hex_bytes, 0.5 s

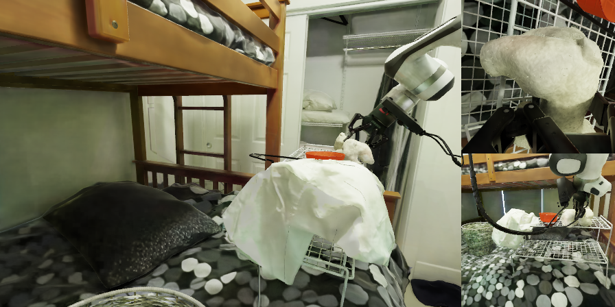R 435 151 864, -61 78 16, -75 -63 19, 54. Camera 578, 0 21 98, 100 -1 0

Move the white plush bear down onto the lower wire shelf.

7F68356E8800800800D75
